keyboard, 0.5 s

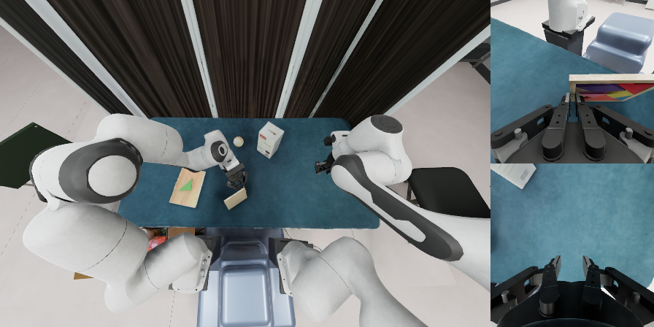R 346 634 243, 0 100 0, 100 0 3, 36. L -10 799 204, 43 65 -63, -83 0 -56, 7. Camera 879, 0 92 40, 100 0 0

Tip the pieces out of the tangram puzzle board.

L> a36 f17 w56 k16 l10 x7
